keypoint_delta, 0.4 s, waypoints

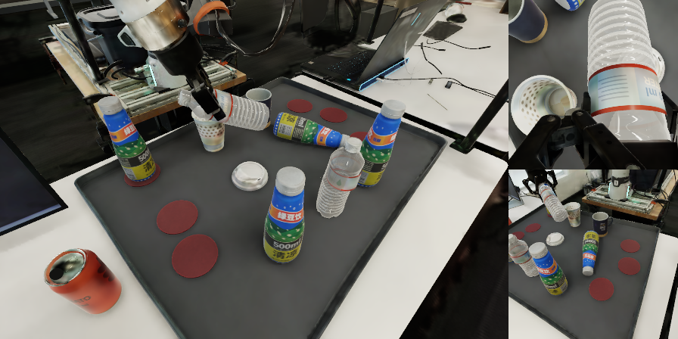R -84 282 475, 35 91 20, 30 10 -95, 63. Camera 477, -1 71 71, 100 1 0

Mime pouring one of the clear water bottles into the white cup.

R524497445445530415435511497
